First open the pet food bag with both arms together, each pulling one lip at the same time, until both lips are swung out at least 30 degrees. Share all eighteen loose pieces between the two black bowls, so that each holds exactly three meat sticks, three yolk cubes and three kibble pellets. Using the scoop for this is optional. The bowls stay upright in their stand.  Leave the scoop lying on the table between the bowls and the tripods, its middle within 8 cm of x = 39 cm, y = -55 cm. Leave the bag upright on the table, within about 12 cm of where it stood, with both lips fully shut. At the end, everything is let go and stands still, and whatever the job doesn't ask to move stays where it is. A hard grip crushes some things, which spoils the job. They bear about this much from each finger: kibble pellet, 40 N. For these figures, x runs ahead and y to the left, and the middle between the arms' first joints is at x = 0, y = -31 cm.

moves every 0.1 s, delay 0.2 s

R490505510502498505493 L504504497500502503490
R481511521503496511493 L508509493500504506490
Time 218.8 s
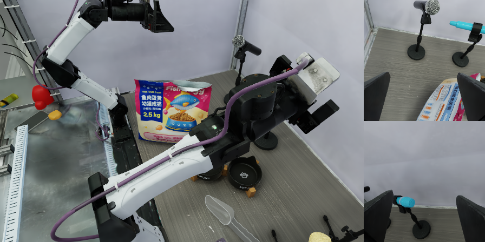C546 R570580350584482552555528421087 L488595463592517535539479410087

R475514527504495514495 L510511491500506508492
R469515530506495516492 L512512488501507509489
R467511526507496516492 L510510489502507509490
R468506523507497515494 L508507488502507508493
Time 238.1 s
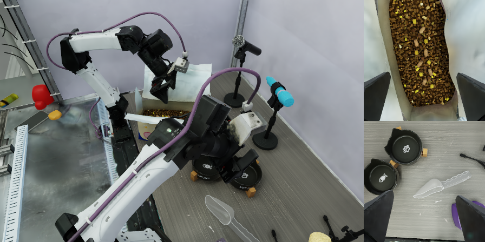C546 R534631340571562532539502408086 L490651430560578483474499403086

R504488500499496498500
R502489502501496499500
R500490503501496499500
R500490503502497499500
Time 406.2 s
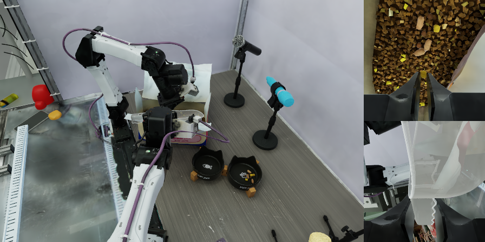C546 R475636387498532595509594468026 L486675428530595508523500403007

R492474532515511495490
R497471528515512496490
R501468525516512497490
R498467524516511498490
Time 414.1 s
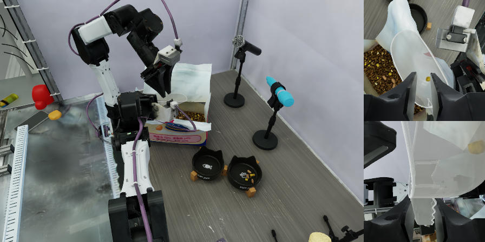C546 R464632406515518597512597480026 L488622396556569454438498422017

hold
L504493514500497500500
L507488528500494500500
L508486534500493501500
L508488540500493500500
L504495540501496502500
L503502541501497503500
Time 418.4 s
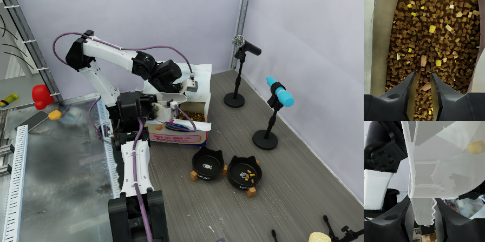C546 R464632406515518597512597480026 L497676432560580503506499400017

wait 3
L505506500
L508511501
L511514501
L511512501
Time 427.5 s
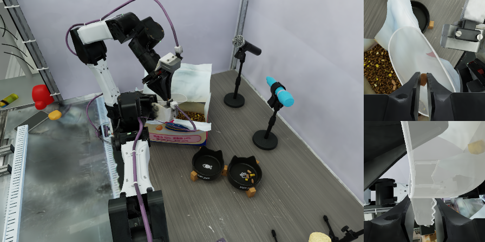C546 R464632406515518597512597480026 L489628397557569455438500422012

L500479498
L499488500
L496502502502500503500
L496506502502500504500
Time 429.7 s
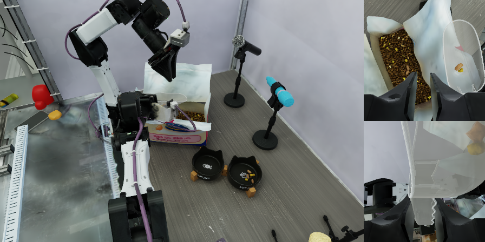C546 R464632406515518597512597480026 L493619414562571468458496409016

L500528525500490507500
L501531522500485508500
L504527516499482506500
L506532513499477506500
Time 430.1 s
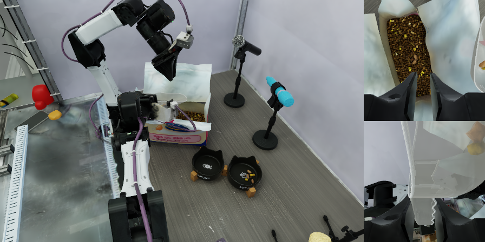C546 R464632406515518597512597480026 L493626423559577476469495405016

L507536514500474507500
L508540512500472507500
L508542511500471506500
L507545508500470506500
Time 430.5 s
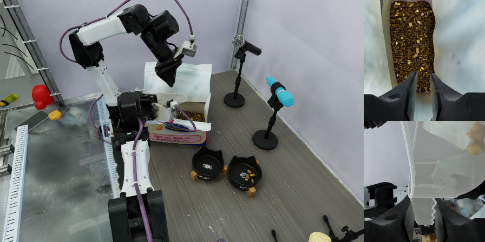C546 R464632406515518597512597480026 L493635426555582488489493401016

L507546508501470505500
L507546507501470505500
L508548508501470505500
L507549507501470506500
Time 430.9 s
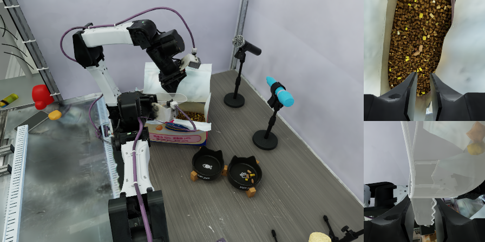C546 R464632406515518597512597480026 L493649428549587503515495401016

L507547507501472506500
L505538506501477505500
L504532505502483503500
L502528505502488502500
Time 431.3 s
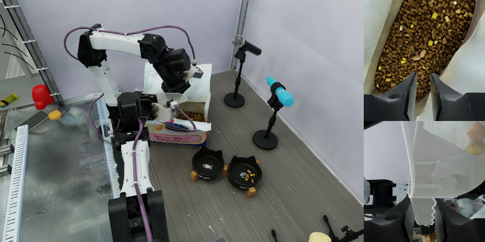C546 R464632406515518597512597480026 L494662429540591515540498408016

L500526505502492502500
L499524505502494502500
L499522505502495502500
L499520505502496502500
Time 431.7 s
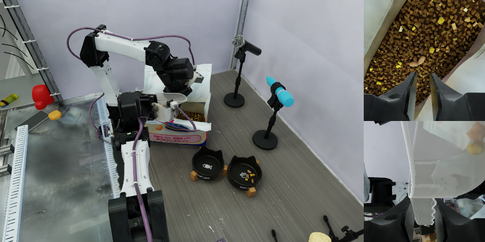C546 R464632406515518597512597480026 L495668429536591519550498414016

L499520505503496502500
L498519506503496502500
L497519506503496503500
L497517506503497503500
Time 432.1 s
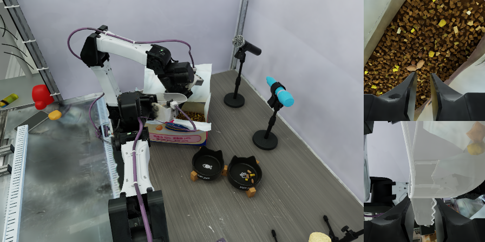C546 R464632406515518597512597480026 L495672429536591520553498415016

L497514505503498503500
L496512505503499502500
L495511506503499502500
L495511506503499503500
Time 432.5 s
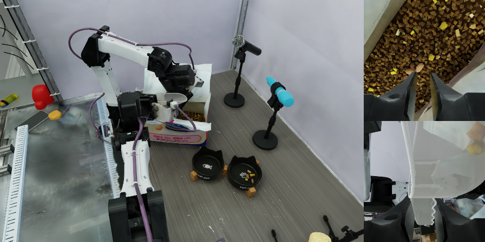C546 R464632406515518597512597480026 L496674429535591521555498416016

L495509506503499503500
L496507505502499502500
L497505504
L498504503
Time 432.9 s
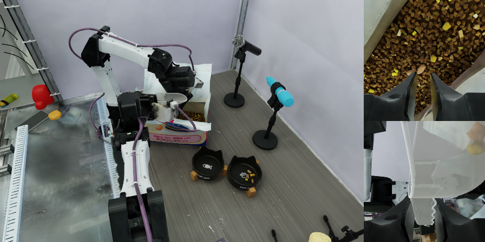C546 R464632406515518597512597480026 L495675430534591522555500416016

hold
hold
hold
L502507501
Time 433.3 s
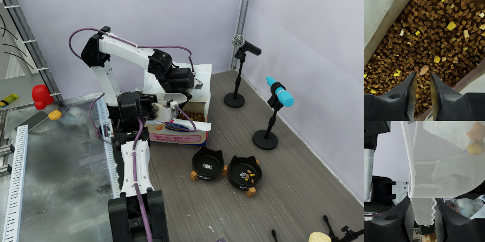C546 R464632406515518597512597480026 L494676430533591523555501417016

L504512502
L505515502
L506514503
L507509502
L506508501
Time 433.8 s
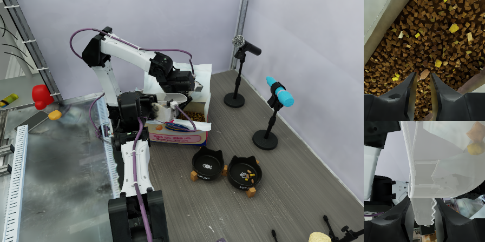C546 R464632406515518597512597480026 L495680431532592524556502417016

L504508500
L502508500
L501506501
L502504501
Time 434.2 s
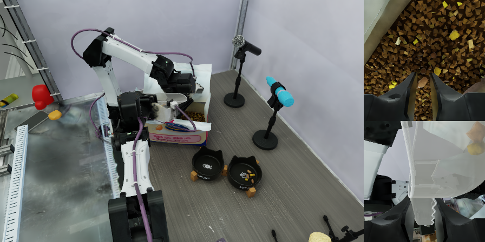C546 R464632406515518597512597480026 L496683431533591524556501417016

L502502501
L501502501
L500502500
L500502501
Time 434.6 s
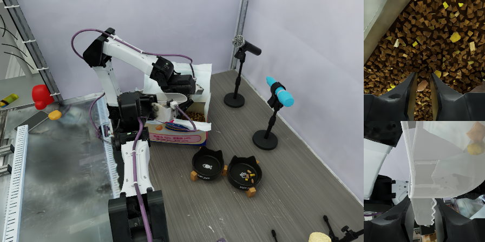C546 R464632406515518597512597480026 L496684431533591524556501417016

L500502501
L500502501
L500502501
hold
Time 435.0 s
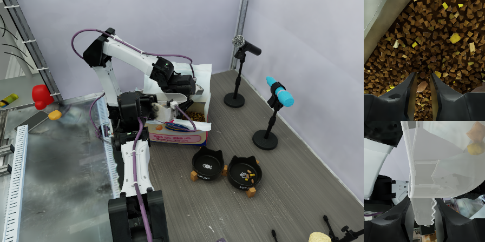C546 R464632406515518597512597480026 L496684431534591523556500417016

hold
L499502501
hold
L499502500
L498502500
L498502500
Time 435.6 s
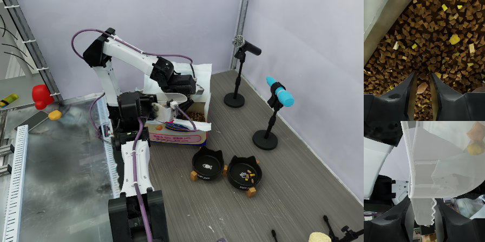C546 R464632406515518597512597480026 L497684431534591523556500417016

L498502499
L498502499
L498502500
L498502500
L498501500
L498502500500500501484
L498502499500500501484
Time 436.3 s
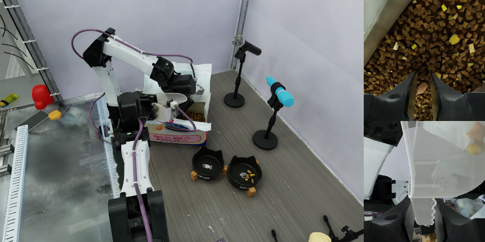C546 R464632406515518597512597480026 L497684431534591523555500417016

L497502500500500502491
L496501501501500502496
L496501501501500502496
L497501501501500502495
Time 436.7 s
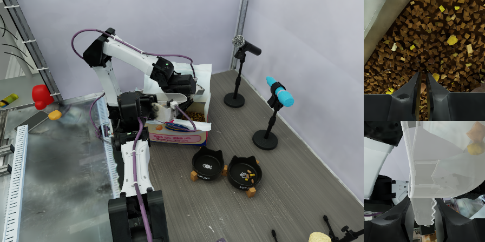C546 R464632406515518597512597480026 L497684431535591523555500417005

L497495501
L497488501
L497474501
L499460500
L503462499
L506469498499500496495
L502483499499500497495
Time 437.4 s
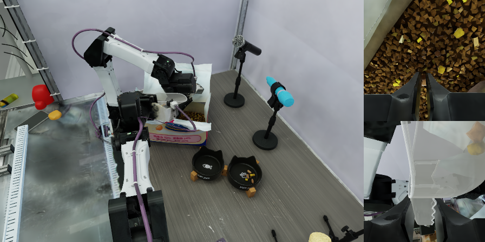C546 R464632406515518597512597480026 L495681432530592524555503417005

L503486499499500497495
L506485498499500495495
L507485497499500495495
L508485497498500495495
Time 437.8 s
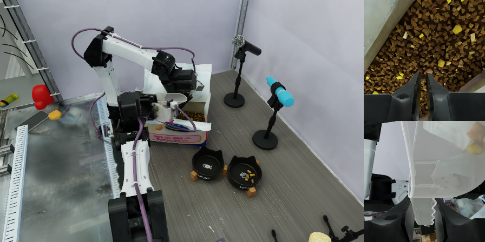C546 R464632406515518597512597480026 L494678432529593524555505417005

L507487497499500495495
L504492498499500496495
L501496499
hold
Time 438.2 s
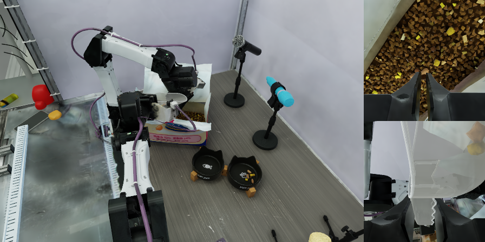C546 R464632406515518597512597480026 L496675431532592523555502417005

hold
hold
hold
hold
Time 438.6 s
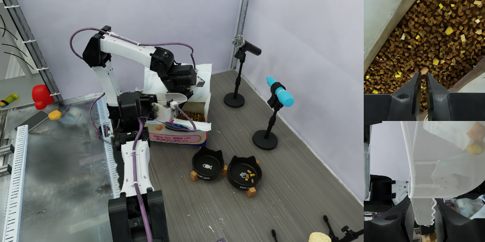C546 R464632406515518597512597480026 L496674431533591523555501417005

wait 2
L500486499500508498495
L499470497500515495495
L498455495499522492495
L497445494499526491495
L494445494499528492495
L492450493501530495495
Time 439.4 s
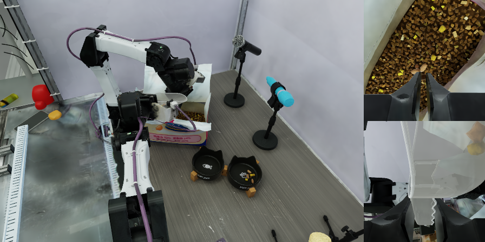C546 R464632406515518597512597480026 L497666431542589519546497411005

L491453493501530496495
L491454493501530496495
L491454493501530495495
L491454492501531495495
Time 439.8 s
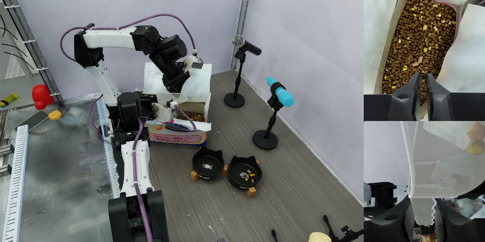C546 R464632406515518597512597480026 L497649429554584506521493403005

L490458489501532494495
L490461486500532494495
L491468481500532495495
L491470478500532495495
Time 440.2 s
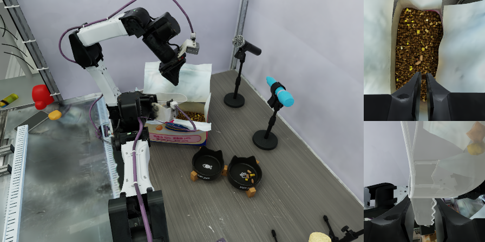C546 R464632406515518597512597480026 L496634428561579492496493400005

L492475469500529496495
L491480460500526497495
L490483453500524497495
L492489463499518499495
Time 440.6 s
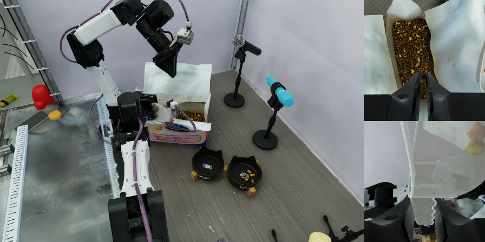C546 R464632406515518597512597480026 L494623424564574477471495405005

L494494464499515498495
L494499461499514498495
L493500451500516497495
L498500460499512497495
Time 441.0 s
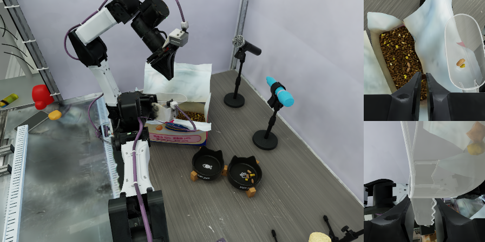C546 R464632406515518597512597480026 L491619413561572466454497411005

L504512470499507497495
L508520478498503497495
L506526479498503497495
L504519478497504496495
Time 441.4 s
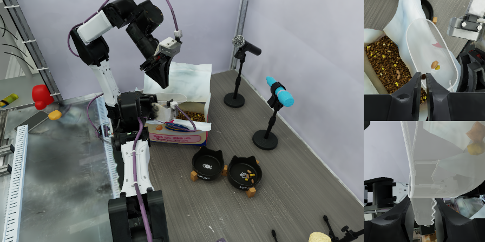C546 R464632406515518597512597480026 L488621402556572458441498419005

L506506482495502495495
L507500486495501495495
L507499490496500497495
L505500492497500498495
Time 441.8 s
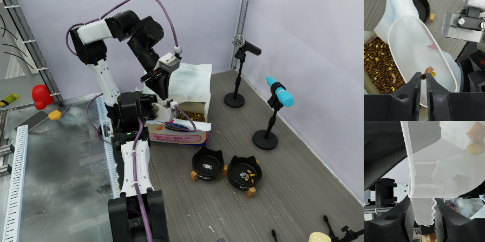C546 R464632406515518597512597480026 L487628399555572457438500421005

L504501492497500499495
L504501493497500499518
L503501493497500499518
L503489493497500499516
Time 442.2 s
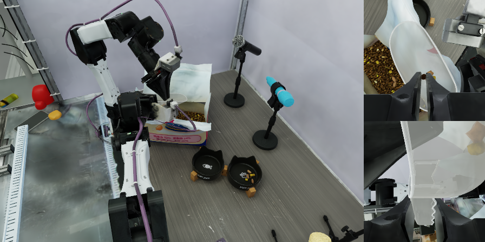C546 R464632406515518597512597480026 L488628398556570456439500421006

L503478494
L502478494
L501486495
L498500497
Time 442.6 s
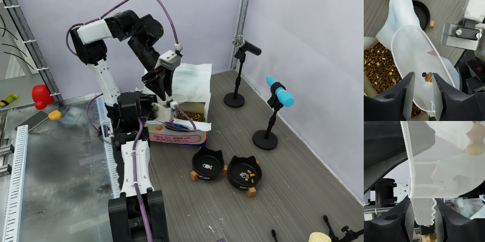C546 R464632406515518597512597480026 L489625397558568455439499421022

L497504497501501503500
L499503497
L499503496
L500502496
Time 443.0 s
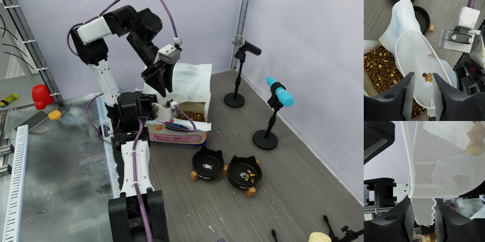C546 R464632406515518597512597480026 L489622397558568455439499421022

L500500497
L500498498
L500497500
L499498500
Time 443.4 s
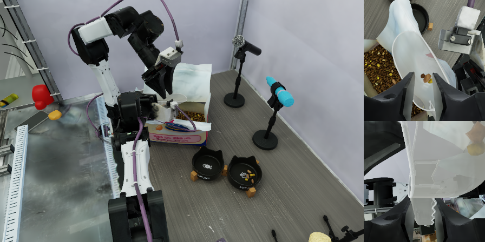C546 R464632406515518597512597480026 L489623396557569455439499421022

hold
hold
L502495514
L503489528
L504485535
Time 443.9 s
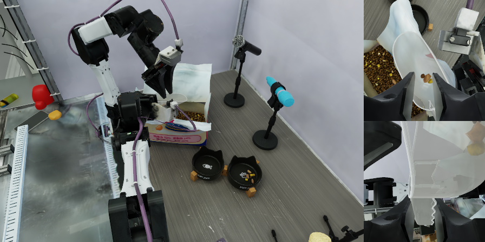C546 R464632406515518597512597480026 L489623396557569455439499421022

L503491542501501500500
L500500541502505501500
L499509543502506502500
L496507530502507501500
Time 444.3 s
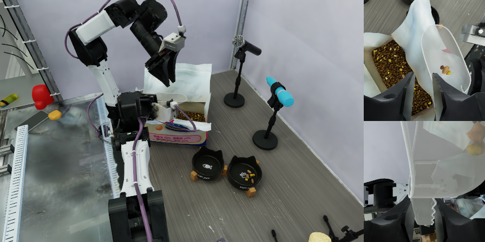C546 R464632406515518597512597480026 L492619408560568457444498417022

L494516523502508501500
L493528518503509503500
L496539523503508505500
L500529519502506503500
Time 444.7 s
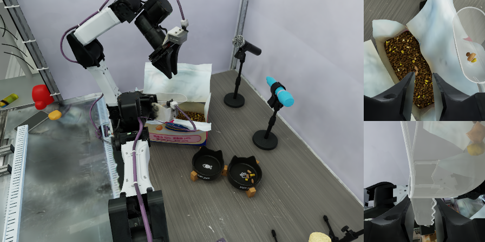C546 R464632406515518597512597480026 L493621419559570459444498417022

L501530510503506502500
L501533503503507502500
L501543503505506504500
L502534503504504503500
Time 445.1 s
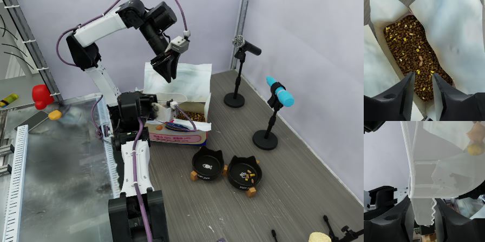C546 R464632406515518597512597480026 L492631426553575461444496417022

L504534503504503502500
L504536503505502501500
L503545503506502502500
L503535502506502501500
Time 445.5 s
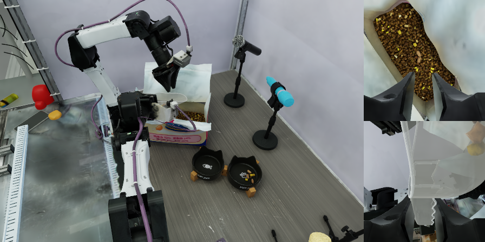C546 R464632406515518597512597480026 L491642426547580461442494418022

L504535501506502501500
L505536502506502500500
L503544502506502502500
L502537503505501502500
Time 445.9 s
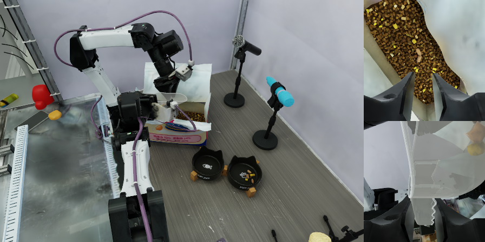C546 R464632406515518597512597480026 L490654426542583465442495419022

L504530502504501500500
L505526501503501499500
L503527501503501500500
L502525501
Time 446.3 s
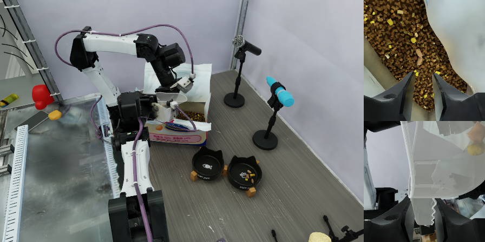C546 R464632406515518597512597480026 L490664427539586468442496419022

L502521501
L501519501
L501517501
L500516500502502500500
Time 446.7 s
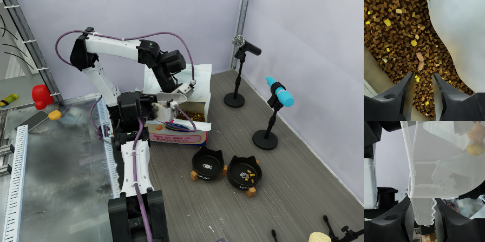C546 R464632406515518597512597480026 L491670427539587470442497419022

L500516500
L499516500
L498515501
L498512501
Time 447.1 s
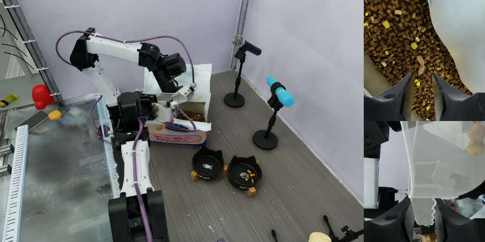C546 R464632406515518597512597480026 L491673427539587470442498419022

L498509501
L498509501
L497509501
L497507501
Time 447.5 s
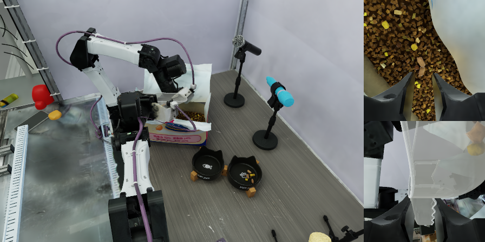C546 R464632406515518597512597480026 L491674427539587470442498419022

L499504501
hold
hold
hold
